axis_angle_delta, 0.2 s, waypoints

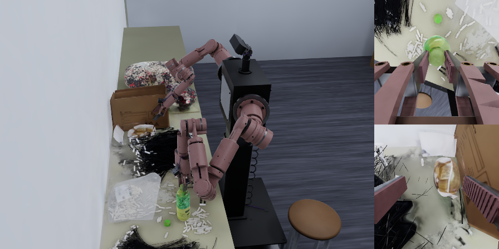R 416 -250 175, 68 -1 -73, -2 -100 -1, 81. L 301 398 207, 1 0 -100, 46 -89 0, 25. Camera 401 1561 1343, -8 -82 -56, -99 10 0

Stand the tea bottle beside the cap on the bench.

right position: 0.3 -1.7 -4.6; rotation: -0.54 0.58 -0.61 1.2; gripper: 8.1
left gripper: 0.0
